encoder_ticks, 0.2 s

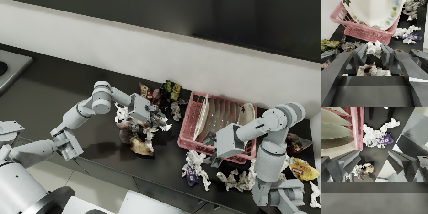R joints 145 -99 -85 -97 26 139 120, 353 -89 212, -1 34 -94, -97 -23 -7, 62. L joints 54 83 -66 -110 -38 91 8, 462 136 168, 27 -57 -77, -93 -36 -5, 28. Camera 15 -10 981, 53 18 -83, 33 -94 0
3702,919,1082,945,2345,3627,3412,62,2660,2990,1293,798,1611,3088,2137,28

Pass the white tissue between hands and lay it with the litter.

3695,950,1076,914,2386,3653,3403,63,2716,3051,1319,777,1828,3073,1991,0
